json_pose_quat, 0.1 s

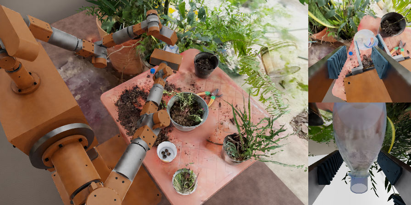R 690 237 243, 77 60 -24, -60 80 4, 61. L 649 247 308, 41 18 -89, 36 -93 -2, 43. Camera 67 -482 1189, 30 43 -85, 82 -57 0
{"right": {"position": [0.690, 0.237, 0.243], "rotation": [0.581, -0.239, 0.749, 0.212], "gripper": 0.061}, "left": {"position": [0.649, 0.247, 0.308], "rotation": [0.052, -0.957, -0.176, -0.226], "gripper": 0.043}}

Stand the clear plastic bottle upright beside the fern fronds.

{"right": {"gripper": 0.052}, "left": {"position": [0.659, 0.231, 0.305], "rotation": [0.095, -0.965, -0.064, -0.236], "gripper": 0.041}}
